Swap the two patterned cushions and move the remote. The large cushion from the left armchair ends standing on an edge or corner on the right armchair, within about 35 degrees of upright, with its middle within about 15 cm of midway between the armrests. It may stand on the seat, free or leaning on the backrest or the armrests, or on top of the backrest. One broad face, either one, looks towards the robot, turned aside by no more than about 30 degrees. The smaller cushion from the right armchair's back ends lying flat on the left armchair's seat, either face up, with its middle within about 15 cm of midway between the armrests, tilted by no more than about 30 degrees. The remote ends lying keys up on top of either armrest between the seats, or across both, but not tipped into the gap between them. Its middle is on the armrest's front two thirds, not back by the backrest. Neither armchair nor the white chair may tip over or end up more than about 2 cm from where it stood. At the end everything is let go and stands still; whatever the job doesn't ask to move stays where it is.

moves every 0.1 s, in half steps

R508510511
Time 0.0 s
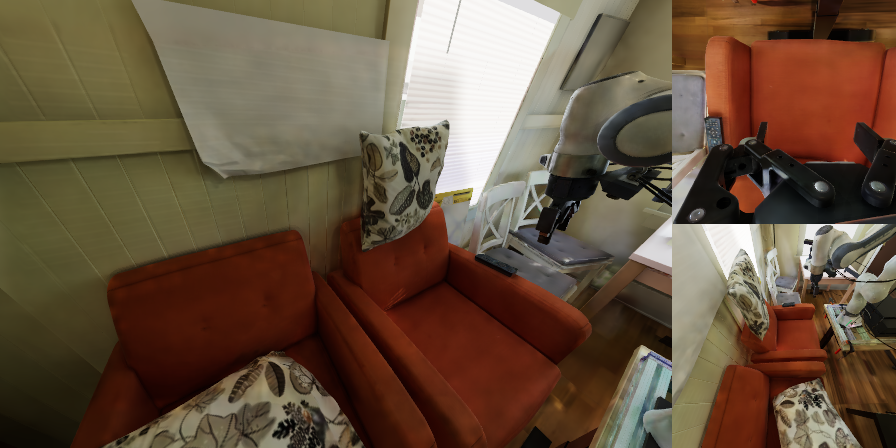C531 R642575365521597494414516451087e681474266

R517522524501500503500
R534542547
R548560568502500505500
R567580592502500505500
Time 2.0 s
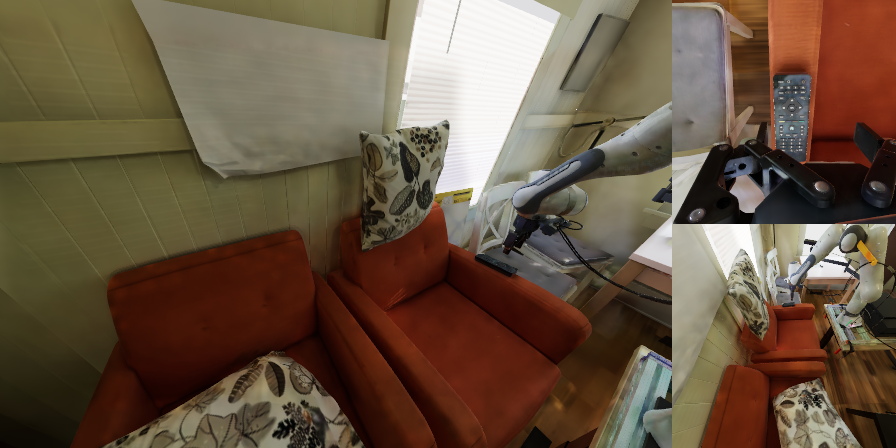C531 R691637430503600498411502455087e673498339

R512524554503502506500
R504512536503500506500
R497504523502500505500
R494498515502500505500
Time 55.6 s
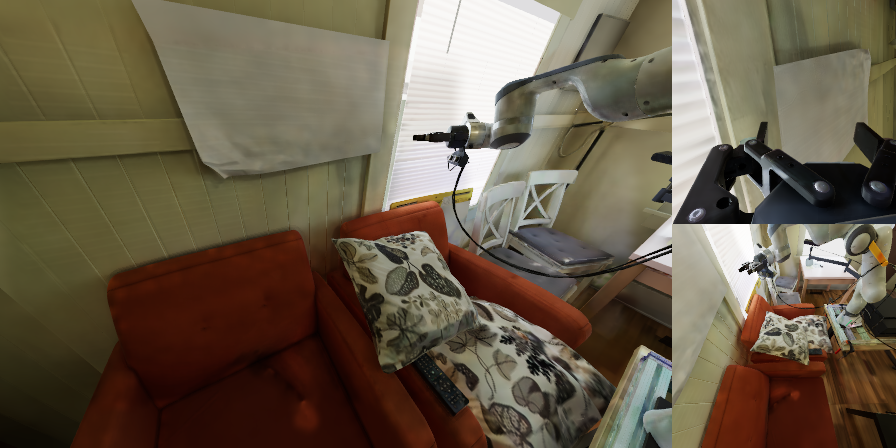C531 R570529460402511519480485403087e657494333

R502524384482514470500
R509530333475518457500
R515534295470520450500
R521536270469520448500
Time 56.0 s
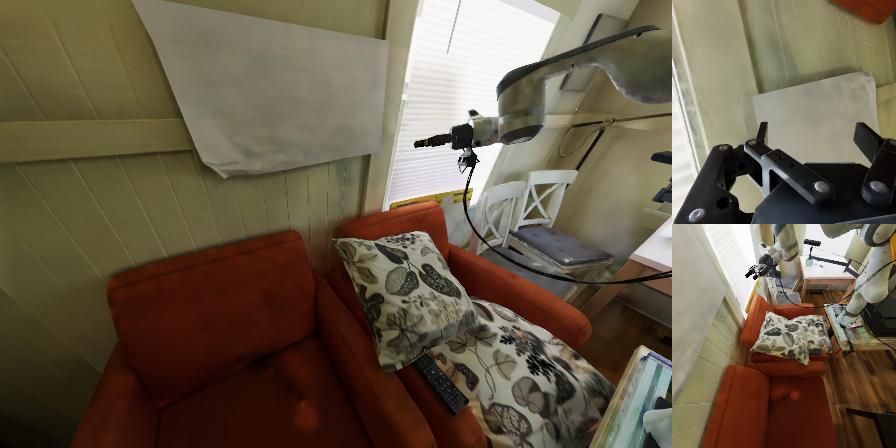C531 R567534445408531526467478408087e658484318

R525540258469522448500
R528550257469520448500
R531558261469520448500
R532568271472520449500
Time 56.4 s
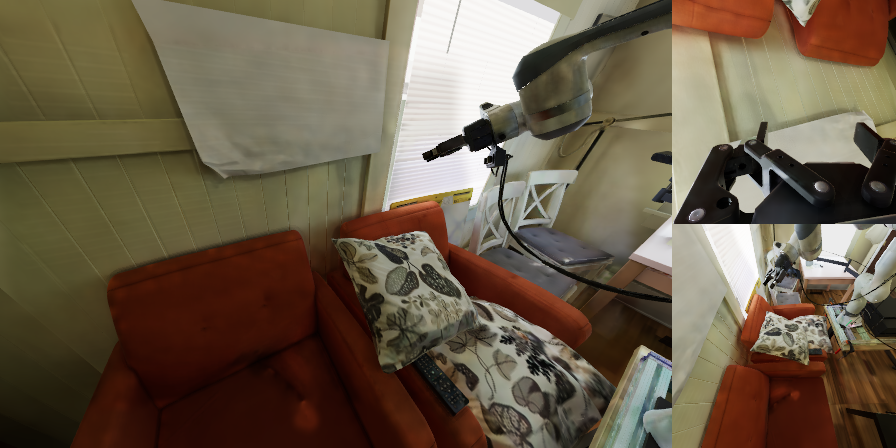C531 R566540415423557527451473417087e665475295

R534574281474520450500
R538584290478518452500
R541590298479518453500
R547598310481518454500
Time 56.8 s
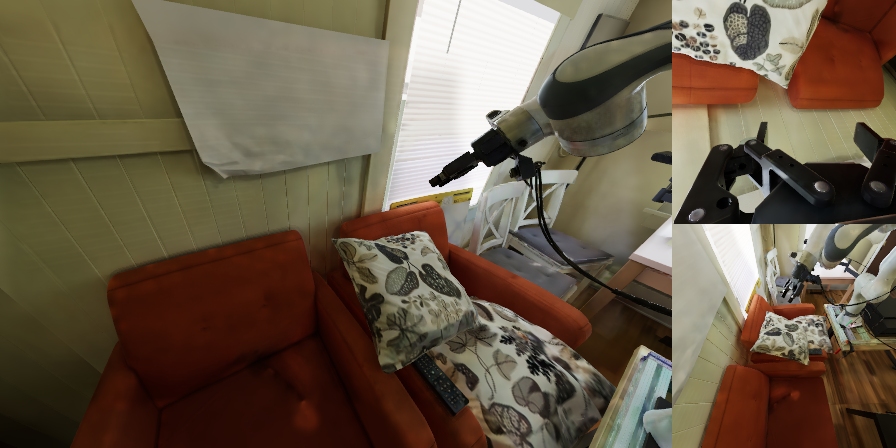C531 R565551385440576523438472427087e671473279

R554604320483520455500
R558612329483518455500
R561618336485516456500
R564622344487516457500
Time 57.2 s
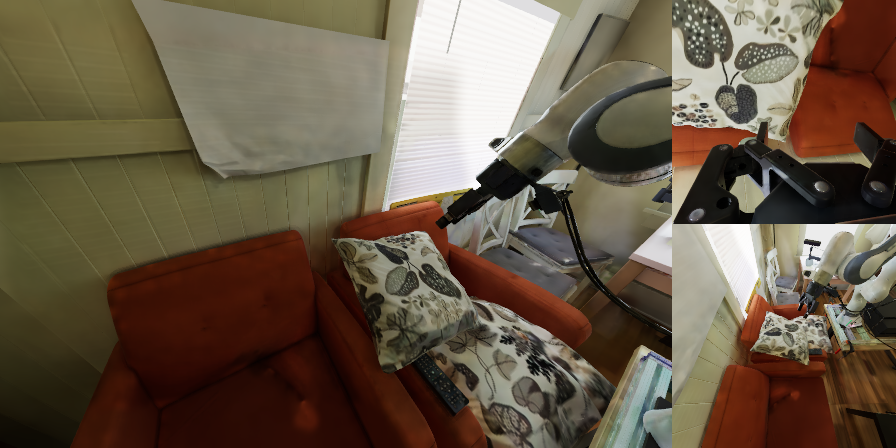C531 R565567359456588516427475436087e671473267

R565624351488516458500e509514426
R565626355489514456500e505514439
R564626360489514456500
R560626360490514459500
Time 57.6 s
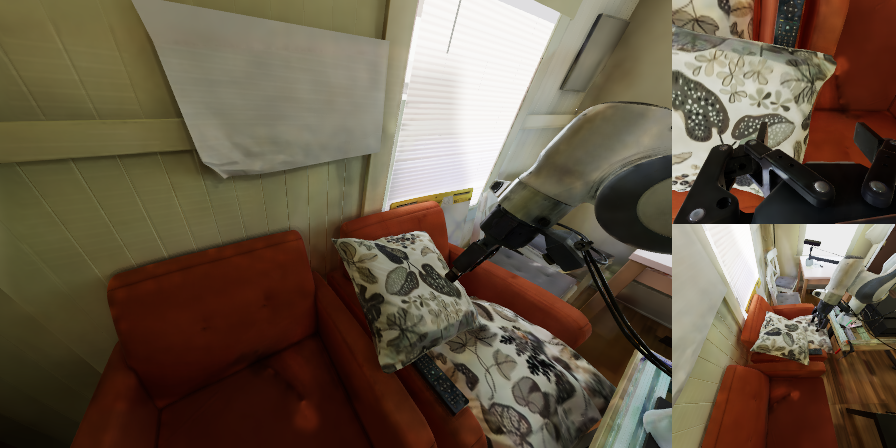C531 R569585336474596508419483444087e670474262

R556628362490514459500
R552642380491512461500
R544658399490510463500
R534662434491506470500
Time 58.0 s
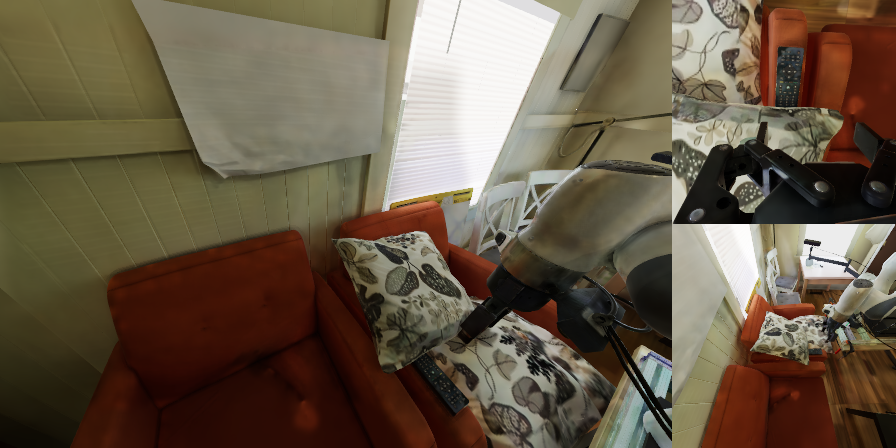C531 R573604316491599504413494451087e665475264

R522660462491504477500
R515640481490502484500
R508622484488502489500
R502592483488500493500
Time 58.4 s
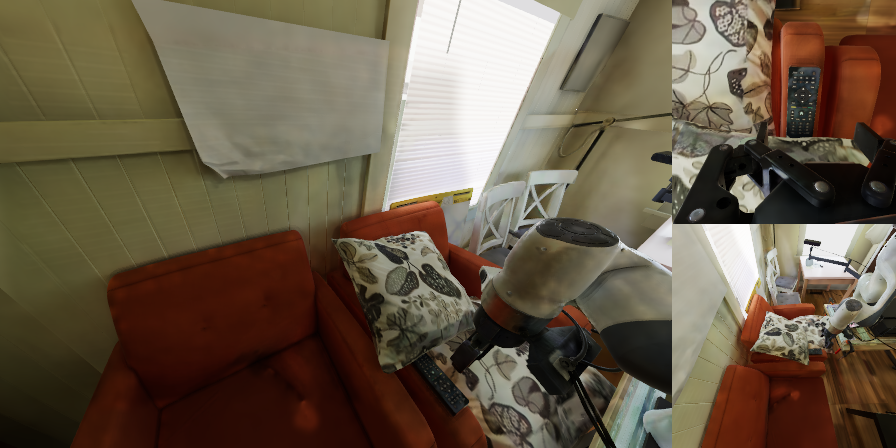C531 R575623313500600503411501454087e655475284

R499566481488500496500
R499540484494498499500
R503522490
R508510493503494499500
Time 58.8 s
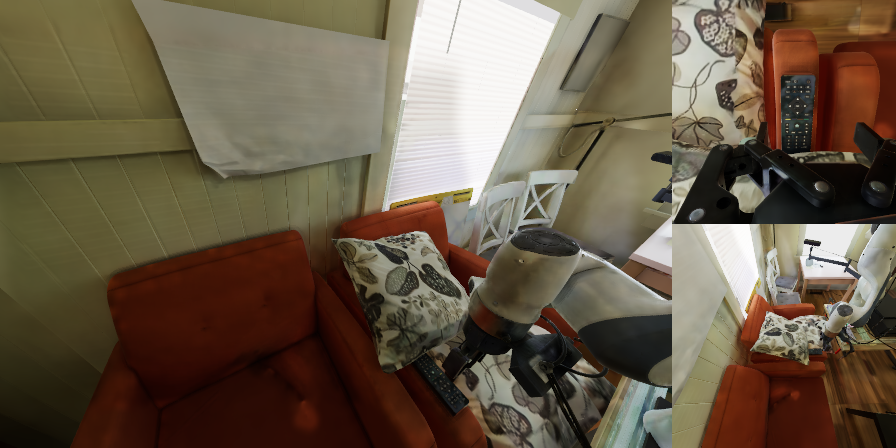C531 R574629312500600497410498456087e652478300

R512504495505492498500
R513502493506492497500
R514504494506492497500
R514504494505494498500
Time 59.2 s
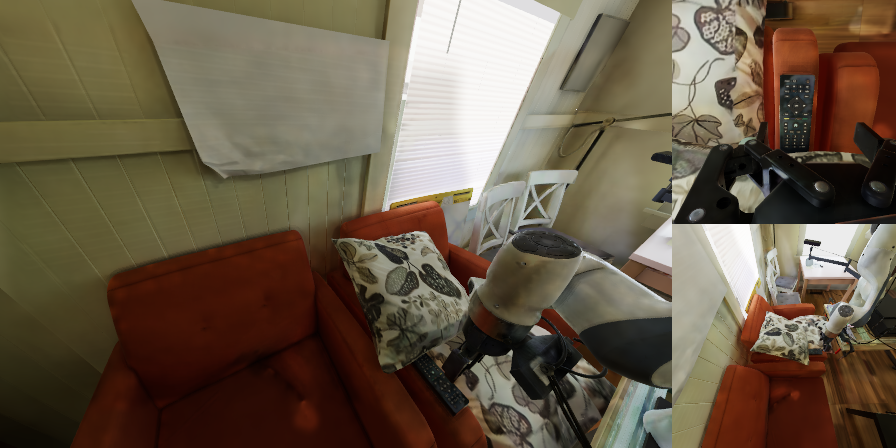C531 R573629311500600498411499454087e652478300

R514504496
R514502498
R509500500
R505498503
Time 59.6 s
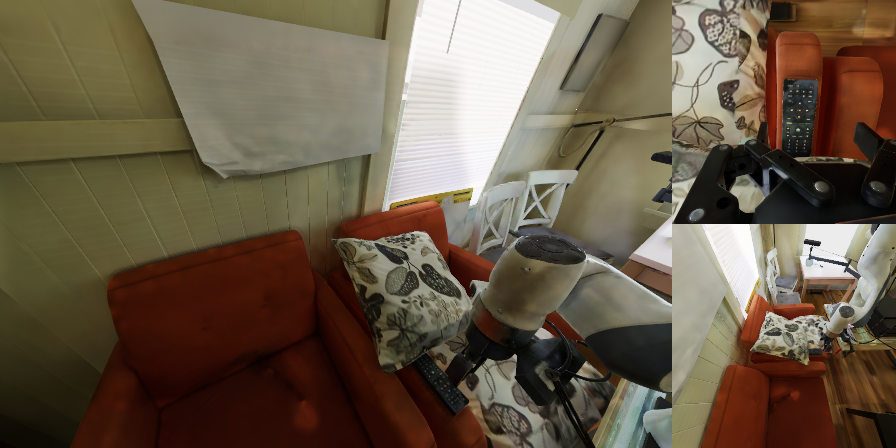C531 R575630310501600498412500453087e651478300

R503496504
R502496505
R502494505
R503494506
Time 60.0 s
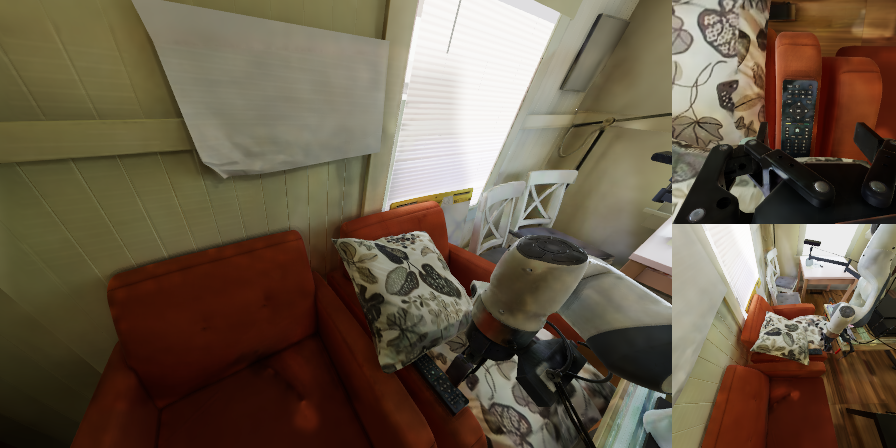C531 R575630310500600498412500453087e652478299

R503496506
R503496506
R503498504
hold
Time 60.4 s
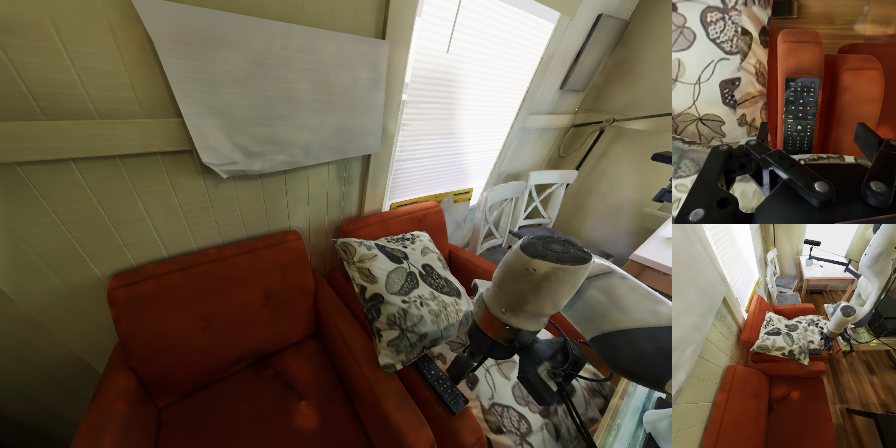C531 R575629311500600500412500453087e652478298

hold
hold
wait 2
R496524500
R494548503498502499500
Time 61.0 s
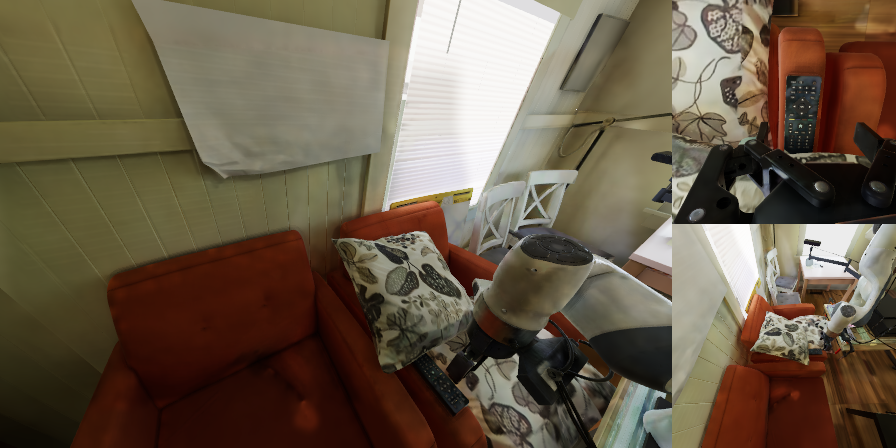C531 R575630312500600502412501453087e651478299

R491582504496504498500
R485610494492506498500
R480630487488504498500
R477642488486504497500
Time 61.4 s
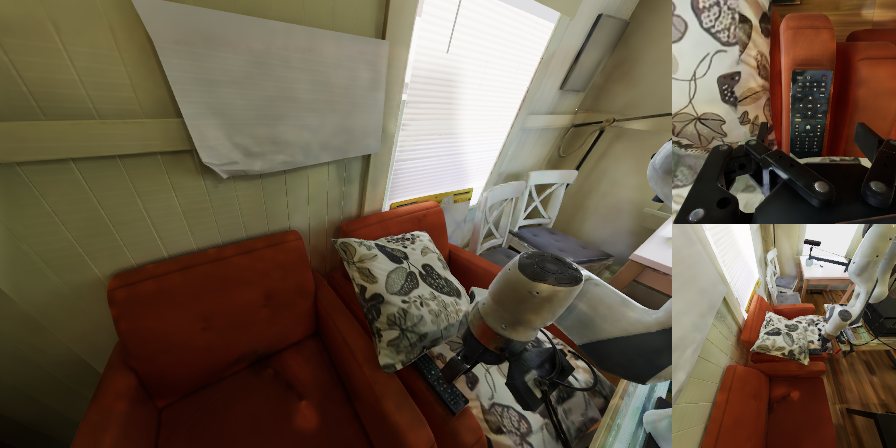C531 R575639314499600504410501456087e646483308

R480636492487502495500
R485626494489500494500
R488606496494500495500
R492590498496498495500
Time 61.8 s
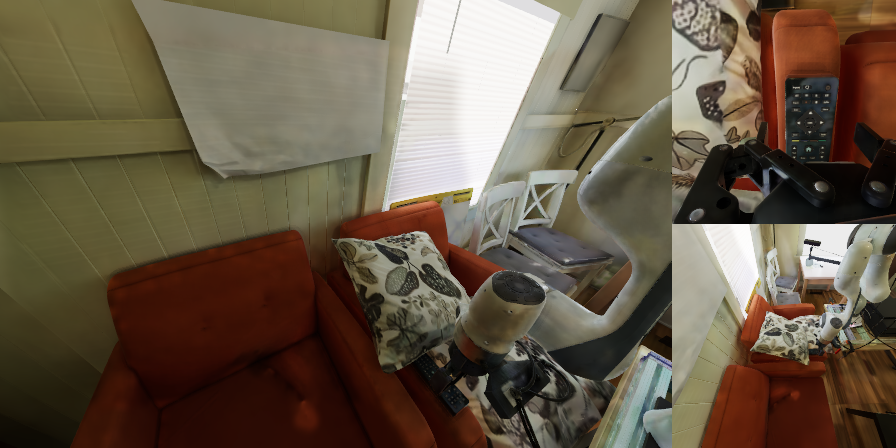C531 R573653314499600500410499457087e636492317

R496572498
R500560500
R503548499500498496460
R504542500500498496460
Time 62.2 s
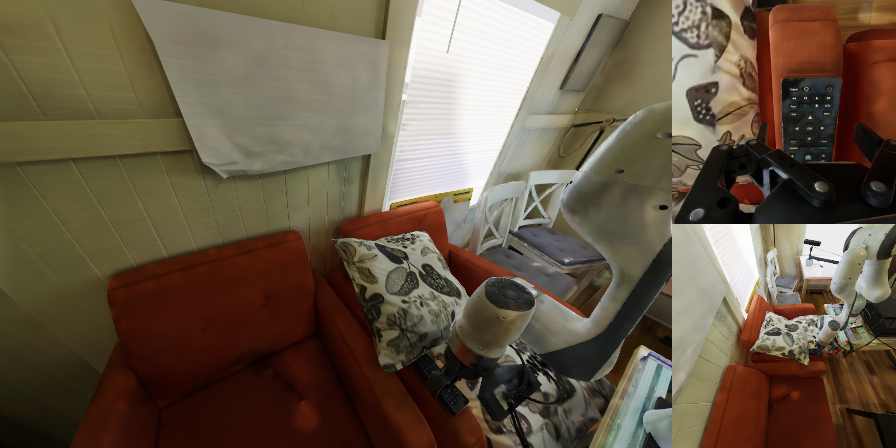C531 R572656314498600499410498457079e633496319

R505538498501498494460
R506538497501498494460
R508538497499498493460
R508538497499496493460
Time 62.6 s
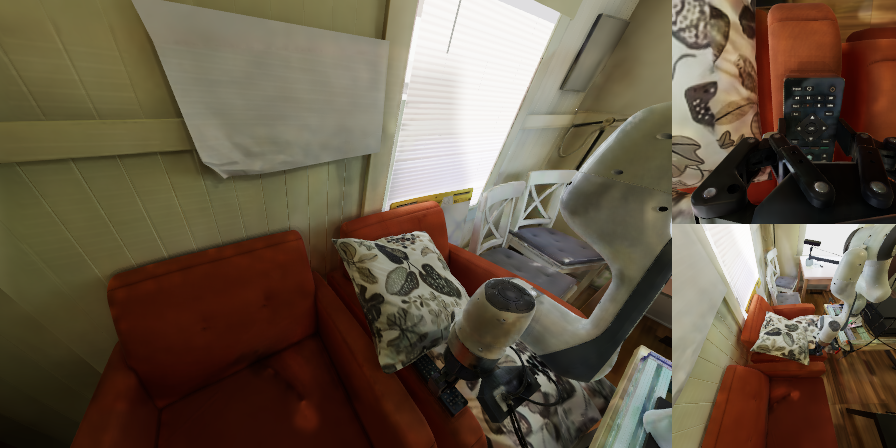C531 R572657314498600500410498457054e632496318

R508536497498498495460
R510534498498498495460
R510532498
R510532498498498495490
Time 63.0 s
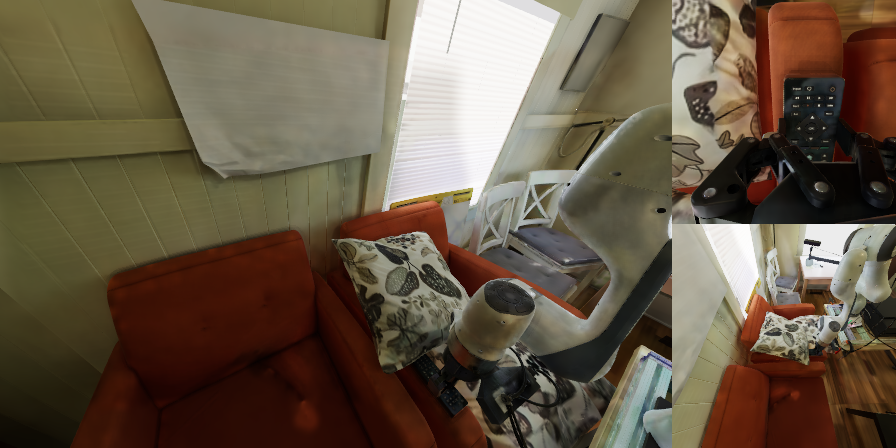C531 R572657314499600500410499457054e631496318

R510530498498498495490
R510530498498498495490
R510530498498498495490
R510530498498498495490
R510530498498498495490
R510530498498498495490
R510530498497498494490
R510530498497498494490
R510530498497498494490
R510530498497498494490
R515528490497498494490
R520526479497498494490
R530520459497498494490
R541514438497498494490
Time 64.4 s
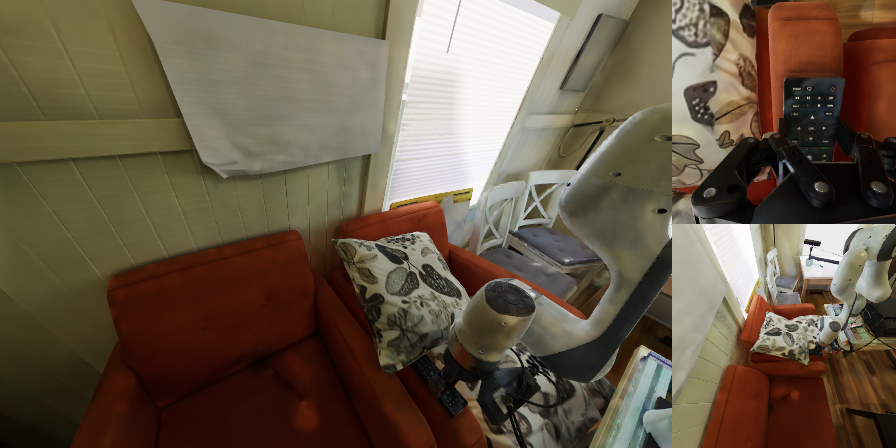C531 R572657314498600501410499457054e631496318

R556482432497498494490
R569450428497498494490
R579400453497500494490
R581352488
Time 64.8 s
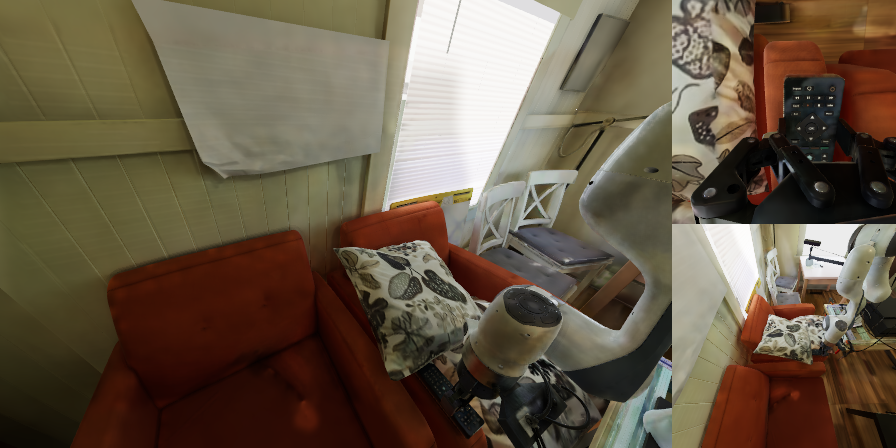C531 R575654304499600497410498457054e633493315

R583316535505498496490
R598302567512496495490e669380182
R629318595515496492490e657416153
R648324614515496492490e653450151
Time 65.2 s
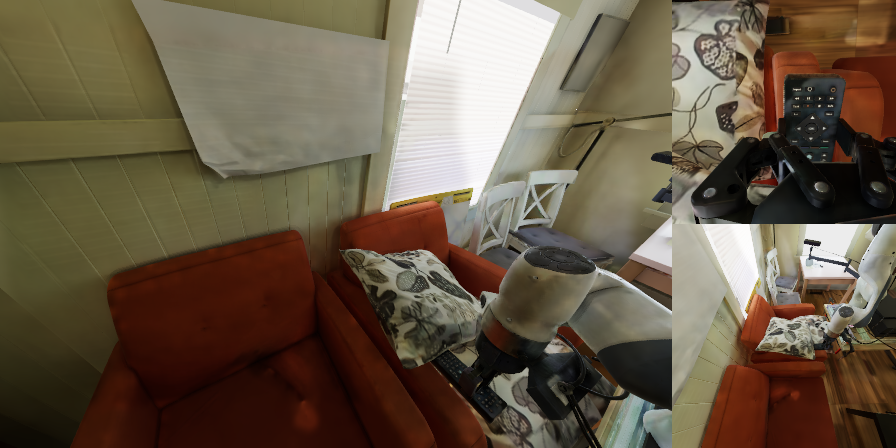C531 R581633306501600493410498457054e652478295

R663338642515494497490e642476191
R671350664514494503490e630494239
R672370676516496508490e608508302
R666398675515498510490
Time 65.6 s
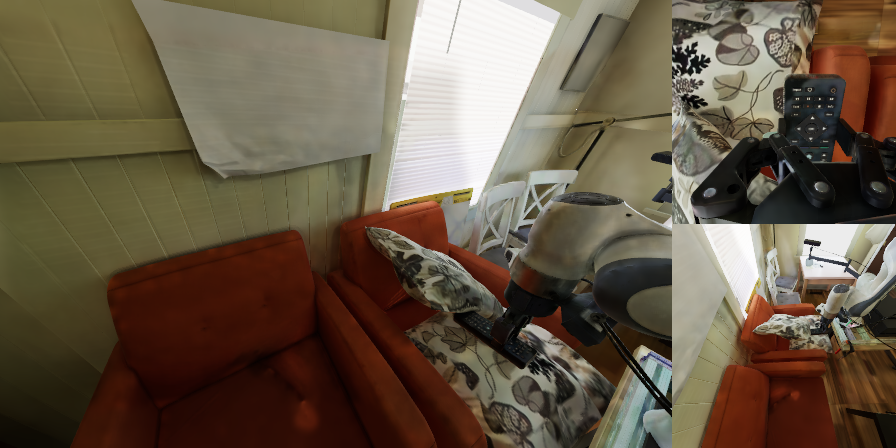C531 R603616325505600495411502454054e665474267

R655432660513500509490
R652458654510500507490
R658476655509500505490
R665488659509500505490
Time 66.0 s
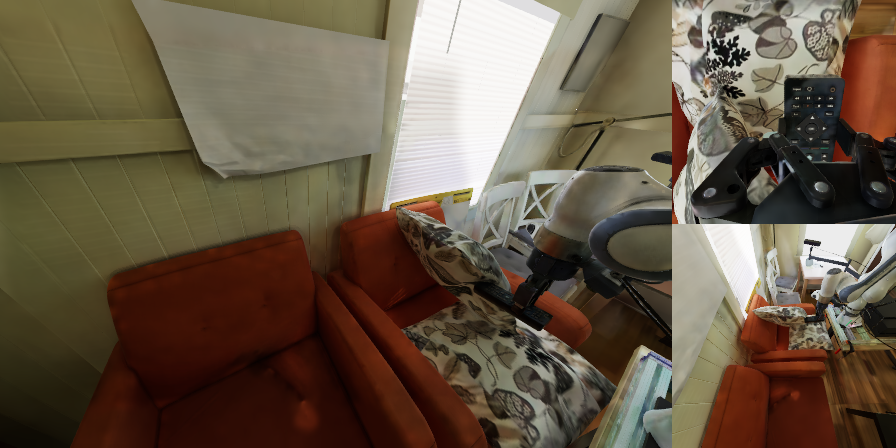C531 R624610342502600495412500453054e670475261

R669498656510500503490
R665510650510500503490
R662528648510500503490
R657542648511500506490
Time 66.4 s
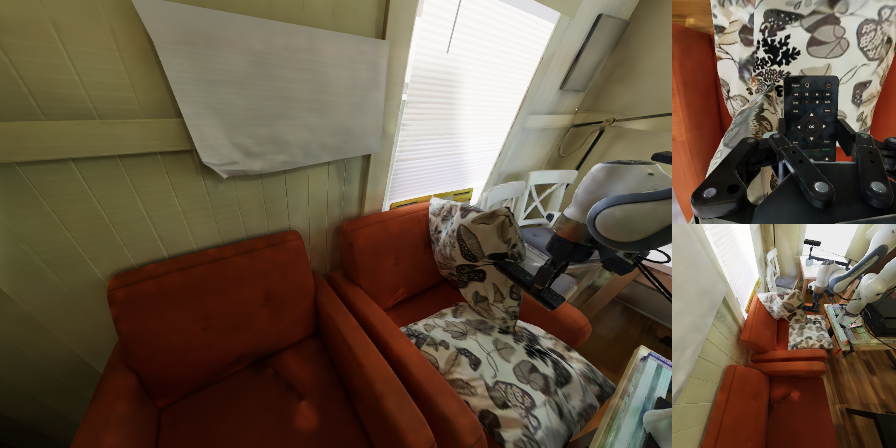C531 R649611358503600498412502453055e669474268

R656558634504500505490
R652570618
R653578609
R655580606
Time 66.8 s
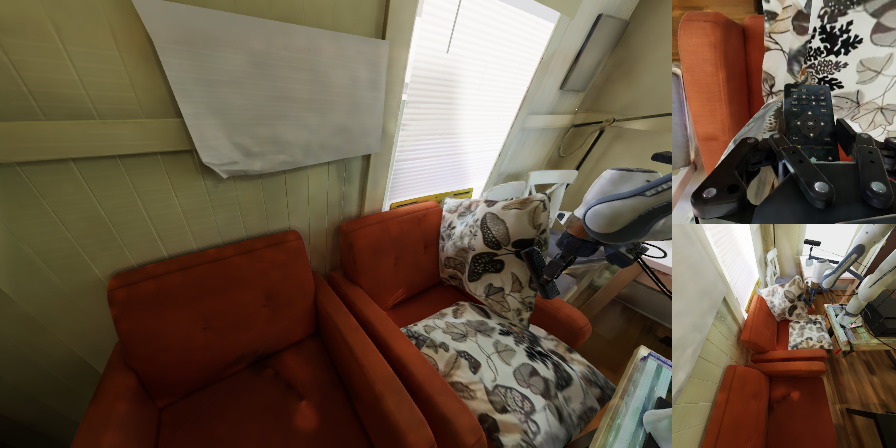C531 R672619373502600500411502454055e672473287

R657582605
R661582602
R654594599
R647604599
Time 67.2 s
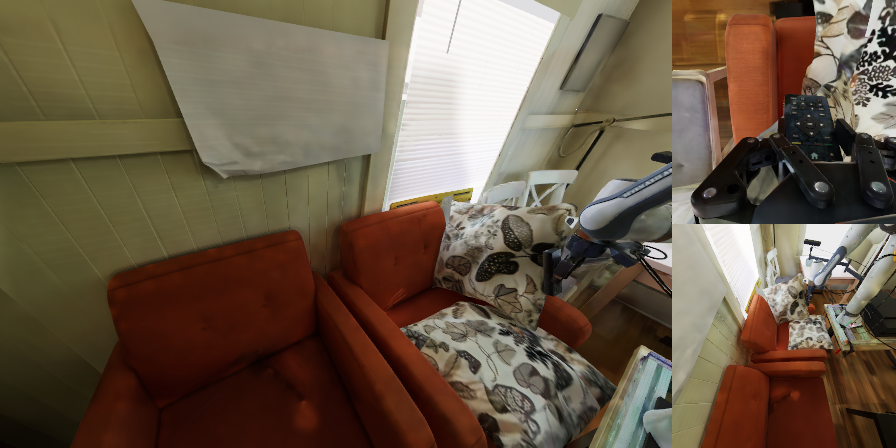C531 R696629382501600498410500456054e680478307

R614618593502494501490
R587628588504494502490
R552626577506496501490
R530618568506496501490
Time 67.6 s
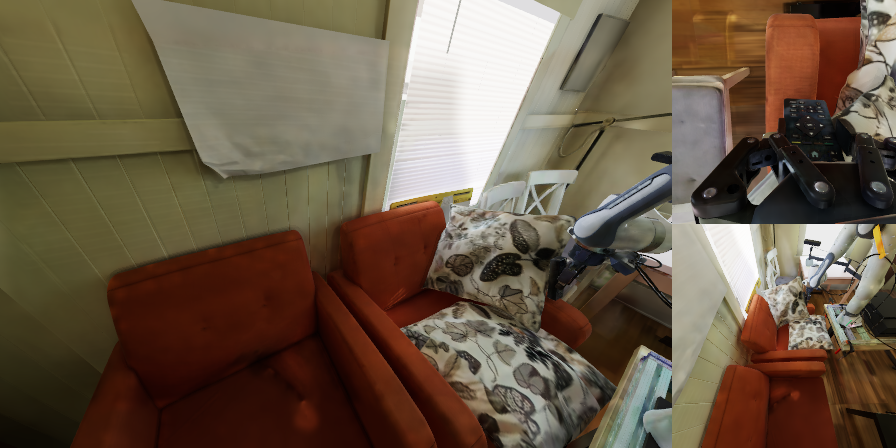C531 R712644389501600497410500455054e688486323

R508596558504496500490
R495574549504494502490
R500500500500500500490
hold
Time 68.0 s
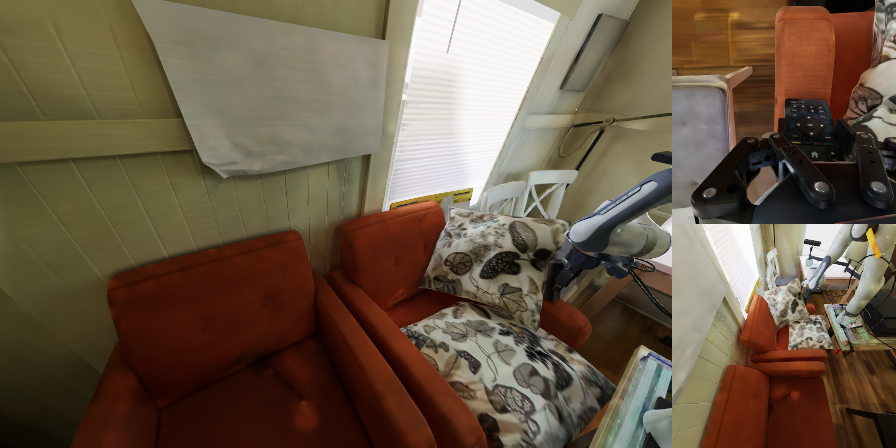C531 R714647390502600498410500456055e691490327

R499498497
R499498497
R503494490
R507488483
R516478470
R523468456
